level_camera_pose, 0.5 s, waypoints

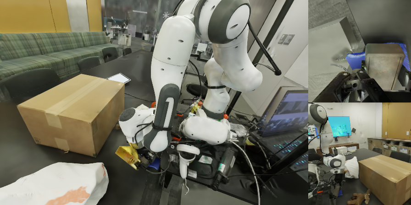R 60 627 404, 34 94 9, -76 21 62, 50. Camera 678, 8 53 84, 99 -16 0
R515657351534594509424521562050

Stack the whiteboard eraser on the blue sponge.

R514658351533594509425521562010
